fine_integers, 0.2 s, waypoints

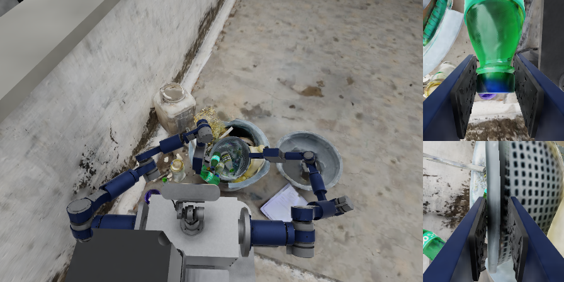R 492 -282 343, 22 86 -46, 21 -50 -84, 16. L 356 9 423, -22 6 -97, -97 12 23, 28. Camera -182 -49 1554, 53 0 -85, 3 -100 2
49213,-28238,34305,-20619,-863,-3617,1551,35577,933,42259,19774,-22519,-2933,2774

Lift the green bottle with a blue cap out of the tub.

49020,-28229,34177,-20669,-1050,-3665,0,35582,932,42251,19775,-22522,-2929,1696
